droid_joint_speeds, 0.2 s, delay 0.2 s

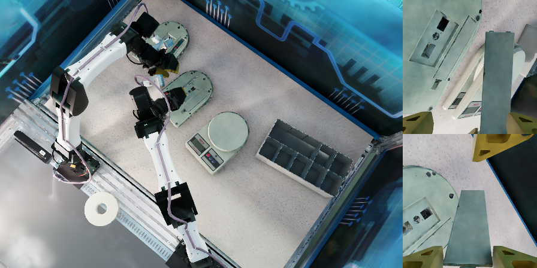R joints 58 129 111 -29 48 -19, 403 113 167, 87 1 -50, 43 -54 73, 28. L joints 0 120 106 -64 46 -34, 443 180 166, 15 -71 -69, 42 -59 69, 46. Camera 138 -195 1281, 17 13 -98, 62 -79 0

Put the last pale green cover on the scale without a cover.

[0.00, 0.00, 0.00, 0.00, 0.00, 0.00, 0.75, -0.02, -0.02, -0.07, 0.09, 0.01, -0.04, 0.50]
